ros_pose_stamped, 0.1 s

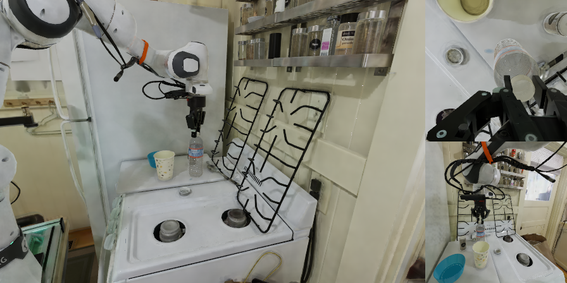R 601 255 230, -3 -1 -100, 75 66 -3, 28. Camera 256 -550 508, 44 83 -34, 89 -46 2
pose: {position: {x: 0.6008, y: 0.2552, z: 0.2305}, orientation: {x: -0.413, y: -0.911, z: 0.009, w: 0.012}}
gripper: {position: 0.0279}

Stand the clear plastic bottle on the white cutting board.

pose: {position: {x: 0.5974, y: 0.2557, z: 0.2330}, orientation: {x: -0.405, y: -0.914, z: 0.001, w: 0.002}}
gripper: {position: 0.0000}
